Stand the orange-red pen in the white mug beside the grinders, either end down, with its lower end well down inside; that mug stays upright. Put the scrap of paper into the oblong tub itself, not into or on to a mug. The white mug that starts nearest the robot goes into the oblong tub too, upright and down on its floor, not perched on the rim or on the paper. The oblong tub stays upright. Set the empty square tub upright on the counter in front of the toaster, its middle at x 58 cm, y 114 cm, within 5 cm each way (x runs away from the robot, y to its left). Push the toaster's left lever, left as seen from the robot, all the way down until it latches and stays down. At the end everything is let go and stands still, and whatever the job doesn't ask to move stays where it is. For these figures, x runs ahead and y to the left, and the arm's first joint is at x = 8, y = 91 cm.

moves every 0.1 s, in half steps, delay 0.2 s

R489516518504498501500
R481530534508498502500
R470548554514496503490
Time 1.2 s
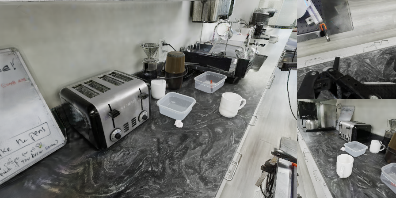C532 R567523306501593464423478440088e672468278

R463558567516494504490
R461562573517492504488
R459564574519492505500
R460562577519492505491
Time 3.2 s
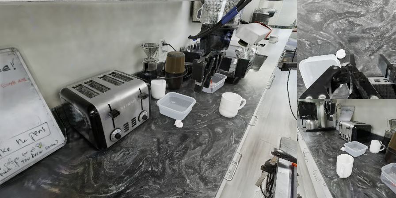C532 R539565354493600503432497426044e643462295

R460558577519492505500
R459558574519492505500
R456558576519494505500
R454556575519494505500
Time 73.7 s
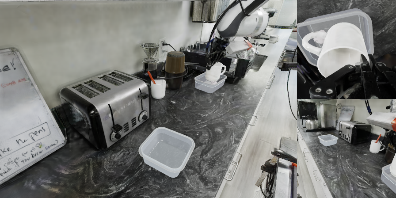C532 R581585450486595527414502449007e626472333

R479480519497494503493
R478480513497494503493
R478480507497494503493
R478478505497494503493
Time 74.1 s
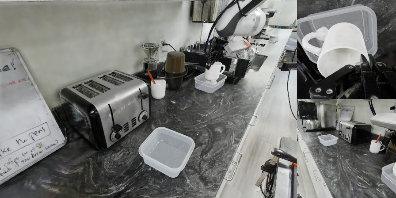C532 R581585453486595527414502449007e625473334

R479478503497494505493
R479478503497494505493
R481480503497494503493
R487486503
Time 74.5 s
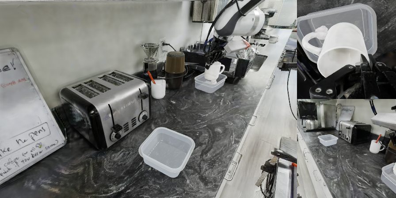C532 R580584453485595526415501448007e625474335

R494494500
hold
hold
R500504498
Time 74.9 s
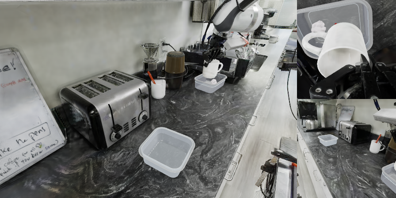C532 R578582454483595525416500446007e625474335

hold
hold
hold
hold
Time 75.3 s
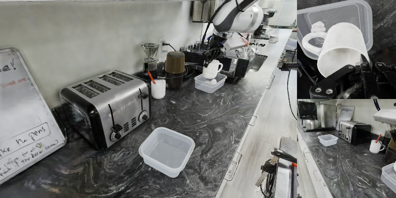C532 R578582453484595525416499446007e624474335

R501518504
R500538508
R500558510
R501568513504502501493
R499556514
R501550511
R502540509
